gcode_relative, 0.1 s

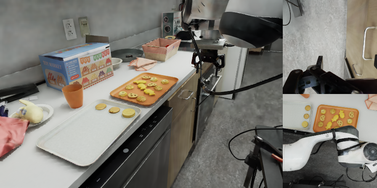R 417 -453 228, -1 1 -100, 99 -17 -1, 88. Camera 373 460 577, 36 -81 -46, -92 -38 -5

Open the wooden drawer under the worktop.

G4 P0
